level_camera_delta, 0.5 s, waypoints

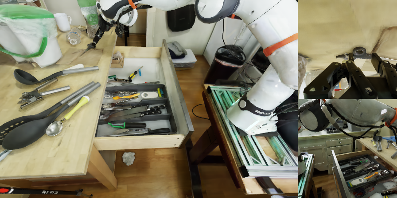R -309 388 783, -61 79 -3, 3 -1 -100, 41. Camera 419, 4 75 66, 100 -5 0

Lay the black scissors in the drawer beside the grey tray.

R489513502502500501499
